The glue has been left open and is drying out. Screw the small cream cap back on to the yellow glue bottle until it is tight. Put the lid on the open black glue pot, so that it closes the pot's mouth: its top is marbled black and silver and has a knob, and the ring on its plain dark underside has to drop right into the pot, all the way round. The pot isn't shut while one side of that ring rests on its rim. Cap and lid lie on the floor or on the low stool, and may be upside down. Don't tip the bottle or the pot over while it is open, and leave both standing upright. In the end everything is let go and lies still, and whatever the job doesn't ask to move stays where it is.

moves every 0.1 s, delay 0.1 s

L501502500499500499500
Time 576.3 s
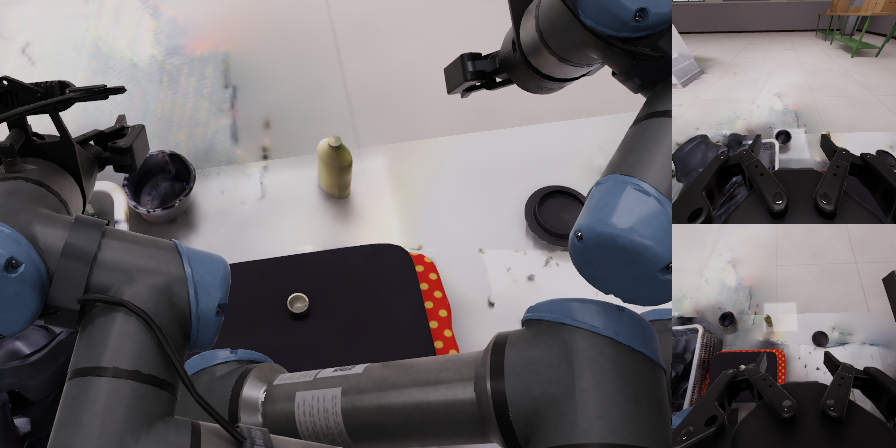C559 R541653382494588547599499516087 L430649366488554584599500514088

L503507501498501494500
L505515503495502488500
L509524505492502482500
L513532506488503478500
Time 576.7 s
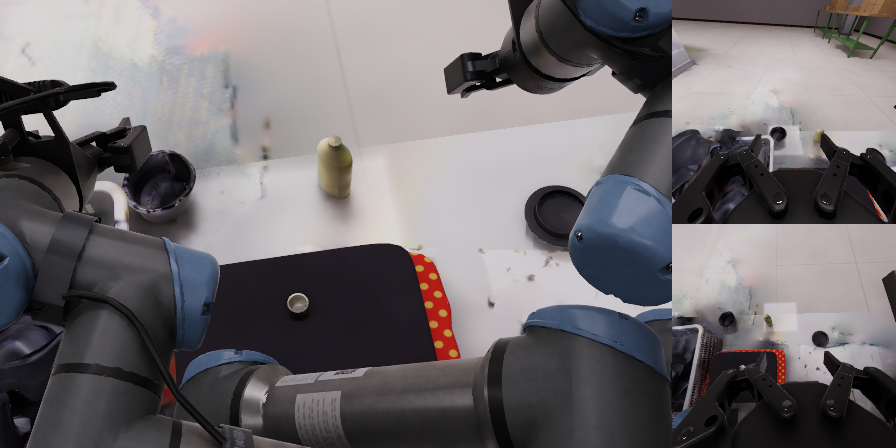C559 R541653382494588547599499516087 L432653366494558582599491513088

L518540507483503475500
L523548508479504474500
L529556509474503474500
L534562508470503476500
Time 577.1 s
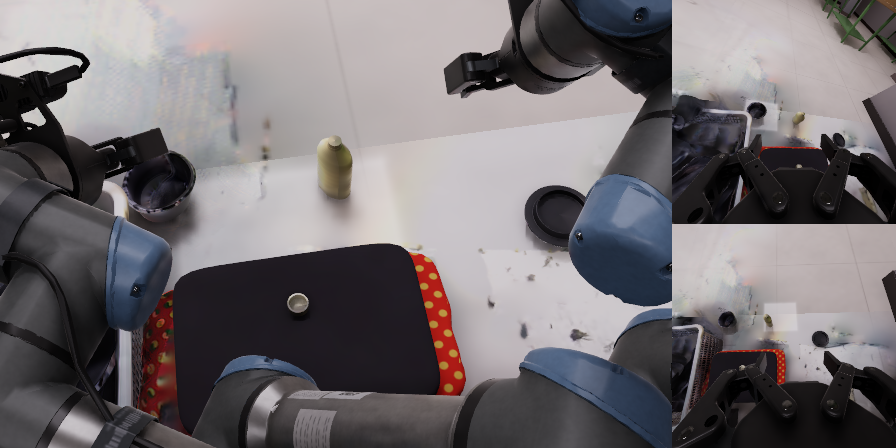C559 R541653382494588547599499516087 L439668369518572567592464514088

L539566506466503479500
L543570503463504484500
L546571499462504489500
L547572495461505495500
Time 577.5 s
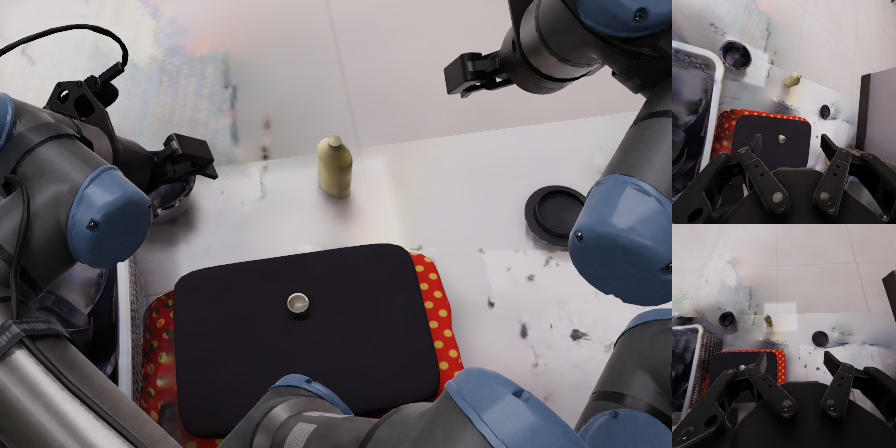C559 R541653382494588547599499516087 L453693371540586530582451530088

L547570490463505501500
L545567486465506506500
L541561483469506509500
L536555482473506511500
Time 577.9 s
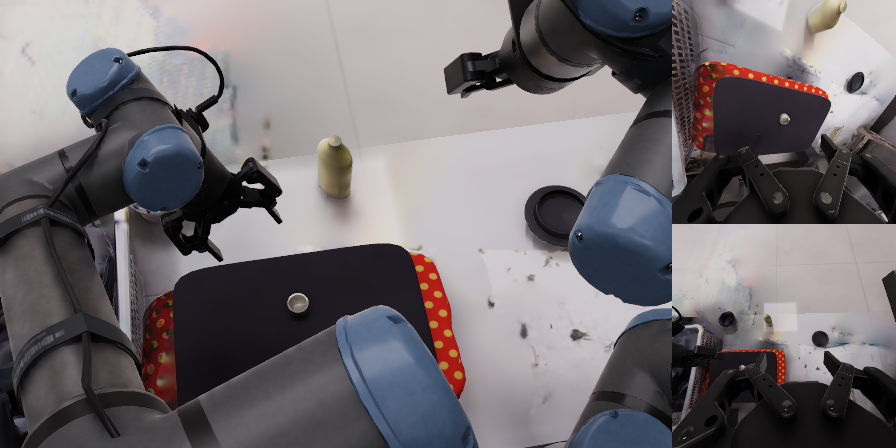C559 R541653382494588547599499516087 L470718367540591485585470544088

L530547482478506512500
L524539484483505512500
L517528488488504510500
L510518493493502506500
